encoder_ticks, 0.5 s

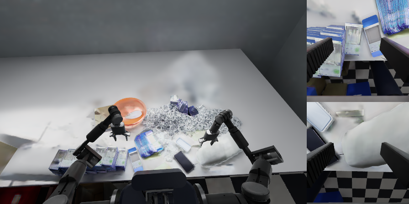R joints -46 47 62 -101 60 118 32, 455 -410 159, 0 1 -100, 1 -100 -1, 74. L joints -142 -86 139 -96 -50 125 -64, 493 229 236, -5 1 -100, -3 -100 0, 75. Camera -88 20 1280, 67 -3 -74, -6 -100 -1
1524,2586,2748,902,2731,3386,2415,74,432,1065,3626,959,1476,3466,1321,75

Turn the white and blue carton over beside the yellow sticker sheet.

1524,2586,2748,902,2731,3386,2415,74,499,1007,3778,1004,1556,3326,1054,74
